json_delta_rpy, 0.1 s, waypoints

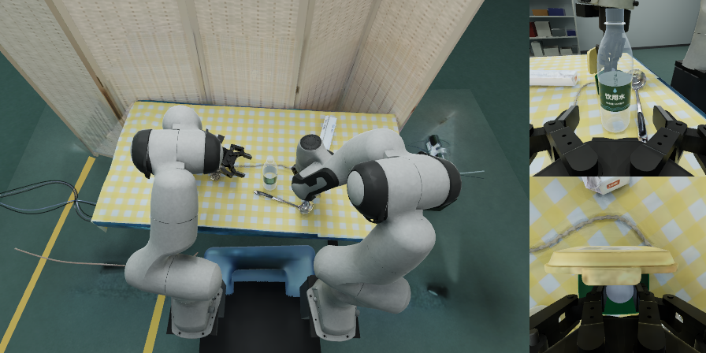R 433 -164 75, 7 -9 -99, -64 -77 2, 29. L 484 84 115, -26 -93 -26, -96 27 0, 85. Camera -139 26 1145, 49 -1 -87, 1 -100 3

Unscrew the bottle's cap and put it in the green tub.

{"right": {"position": {"x": 4.2, "y": 4.7, "z": -14.0}, "rotation": {"roll": 1.4, "pitch": -0.5, "yaw": 0.6}, "grip": 0.00}, "left": {"position": {"x": -0.6, "y": -0.1, "z": -0.4}, "rotation": {"roll": -0.1, "pitch": 0.0, "yaw": 0.3}}}
